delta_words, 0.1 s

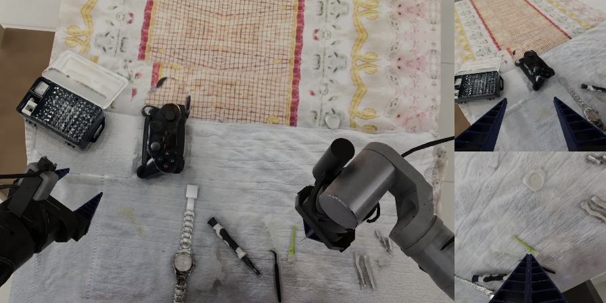R 157 1040 150, -9 99 -6, 63 1 -78, 3. L -243 899 212, 46 60 66, 82 1 -58, 70. Camera 1104, 0 96 29, 100 0 0

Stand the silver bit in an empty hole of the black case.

R left 3 up 4 away 3 tipnear 1 cw 3 tipleft 2 close 3 L right 15 near 1 cw 3 close 1
